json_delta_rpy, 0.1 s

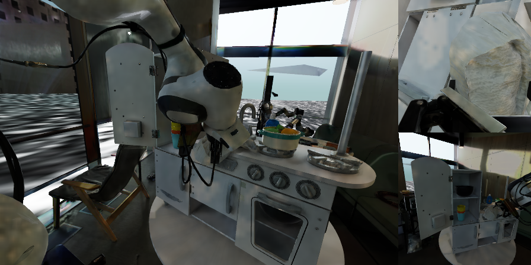R 540 -84 464, 68 29 -67, 63 23 74, 87. Camera 20 -301 660, 85 47 -24, 49 -87 3

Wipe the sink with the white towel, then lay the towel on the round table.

{"arm": {"rotation": {"roll": 0.3, "pitch": -0.1, "yaw": 0.0}, "grip": 0.51}}
